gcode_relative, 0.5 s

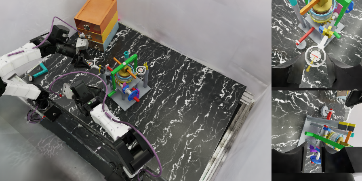R 170 57 187, 47 60 -65, 69 21 70, 30. L 272 184 208, 50 -71 -49, -81 -58 0, 48. Camera -167 -423 1105, 42 31 -85, 60 -80 1

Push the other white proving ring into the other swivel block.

T1 G91 G1 X0.0 Y0.0 Z0.0 A0.0 B0.0 C0.0 S30.3
T2 G91 G1 X0.0 Y-4.6 Z0.1 A0.0 B0.0 C0.0 S3.6
